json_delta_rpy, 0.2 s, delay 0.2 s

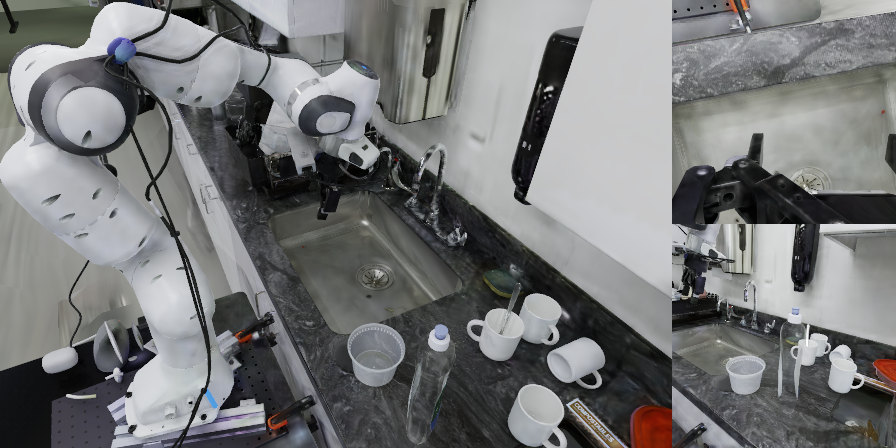R 355 154 368, -20 20 -96, 21 97 15, 83. Camera 17 -608 949, 36 71 -61, 89 -45 1

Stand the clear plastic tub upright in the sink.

{"arm": {"position": {"x": 9.8, "y": -79.1, "z": -28.8}, "rotation": {"roll": -8.1, "pitch": -2.8, "yaw": -1.9}}}
